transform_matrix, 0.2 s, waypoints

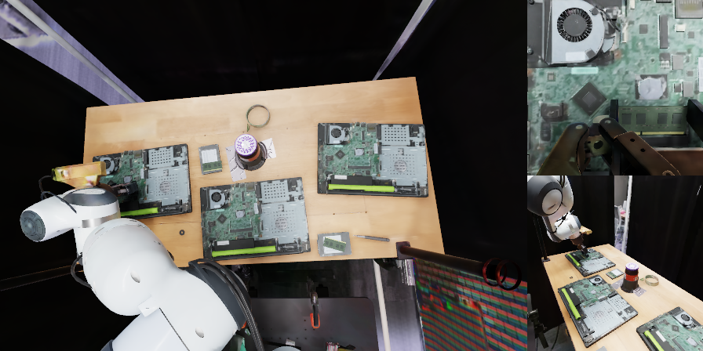R 467 604 37, 37 8 -93, 24 -97 1, 67. Camera 424 58 861, 16 10 -98, 13 -99 -8
matrix: 0.899 0.238 0.367 0.467 0.224 -0.971 0.082 0.604 0.376 0.009 -0.927 0.037; gripper: 0.067

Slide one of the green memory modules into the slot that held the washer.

matrix: 0.900 0.237 0.366 0.468 0.223 -0.971 0.080 0.603 0.374 0.009 -0.927 0.039; gripper: 0.050
